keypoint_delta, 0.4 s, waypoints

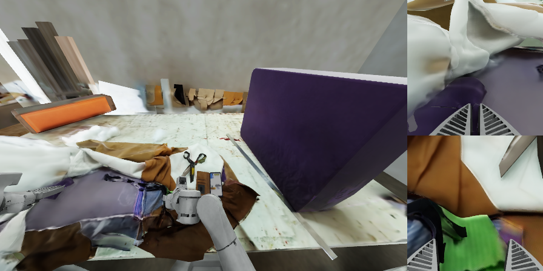R -169 639 336, -38 79 48, 93 34 16, 85. L -656 488 297, -9 69 72, 99 10 3, 8. Base. Camera 711, 0 55 83, 100 0 0

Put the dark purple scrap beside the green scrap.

R516470495503501501493499499 L497465490521488508531492512 B500500500
